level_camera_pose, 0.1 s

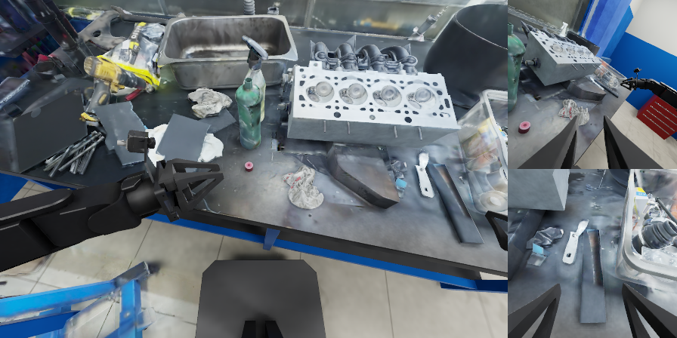R 539 397 109, 10 57 82, 99 -6 -8, 71. L -72 300 164, 92 6 39, 38 -45 -81, 28. Base. Camera 515, 0 87 50, 100 1 0
R635599277510557582599494492071 L482575291592506539538455419028 B500500500

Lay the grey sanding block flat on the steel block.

R633607274506549587600498494072 L482575291592506539537455419030
